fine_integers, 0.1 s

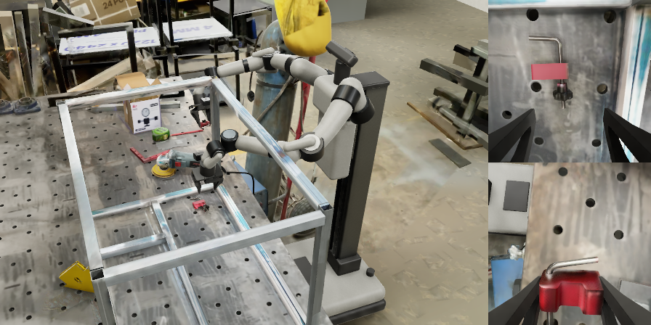R 434 -388 107, -1 54 -84, 100 7 3, 47. L 561 74 98, 2 -17 -99, -100 -4 -2, 59. Camera 933 1493 1217, -28 -77 -56, -94 34 0
43360,-38823,10721,-18267,-19779,-5595,4706,56117,7402,9831,21778,-21022,2039,5921

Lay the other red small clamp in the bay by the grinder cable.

42996,-33952,12165,-16860,-18568,-7182,384,54749,7703,10448,20844,-20296,3548,6032
